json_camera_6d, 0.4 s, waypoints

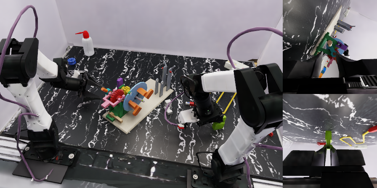R 303 101 847, 37 60 70, -24 -67 70, 12. L -185 -11 932, 87 14 48, 32 -89 -32, 48. Camera 716, 0 -72 -69
{"right": {"position": [0.303, 0.101, 0.847], "rotation": [-0.896, 0.432, 0.104, -0.241, -0.669, 0.703], "gripper": 0.012}, "left": {"position": [-0.185, -0.011, 0.932], "rotation": [-0.377, -0.435, 0.818, 0.324, -0.889, -0.323], "gripper": 0.048}}

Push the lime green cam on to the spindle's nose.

{"right": {"position": [0.303, 0.102, 0.845], "rotation": [-0.896, 0.433, 0.100, -0.241, -0.662, 0.709], "gripper": 0.000}, "left": {"position": [-0.185, -0.011, 0.931], "rotation": [-0.377, -0.435, 0.818, 0.324, -0.889, -0.324], "gripper": 0.049}}
